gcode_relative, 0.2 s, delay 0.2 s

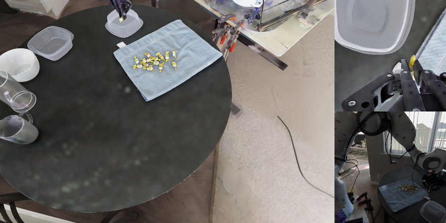R 610 -249 125, -1 0 -100, -34 94 0, 13. Camera 973 466 695, -30 -34 -89, -75 66 0

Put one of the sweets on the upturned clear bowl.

G91 G1 X-12.7 Y-24.9 Z-4.1 A0.0 B0.0 C0.0 S0.5
